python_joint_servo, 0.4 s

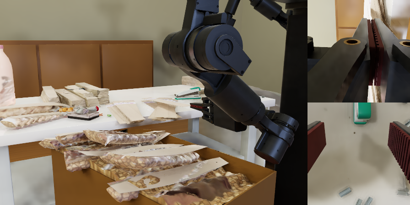R joints -66 62 89 -115 50 104 -10, 475 -205 154, 25 22 -94, 85 -52 10, 58. L joints 86 101 -5 -56 86 91 -39, 281 111 47, 96 -25 -8, -8 2 -100, 1. Camera -352 856 257, 73 -65 -20, -66 -75 0
right.servo_j([-1.150, 1.086, 1.545, -2.013, 0.865, 1.809, -0.180])
right.gripper.move(0.058)
left.servo_j([1.502, 1.756, -0.090, -0.985, 1.498, 1.595, -0.680])
left.gripper.move(0.001)

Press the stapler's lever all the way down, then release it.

right.servo_j([-1.143, 1.088, 1.541, -2.009, 0.863, 1.808, -0.181])
right.gripper.move(0.060)
left.servo_j([1.504, 1.756, -0.093, -1.000, 1.483, 1.590, -0.670])
left.gripper.move(0.016)
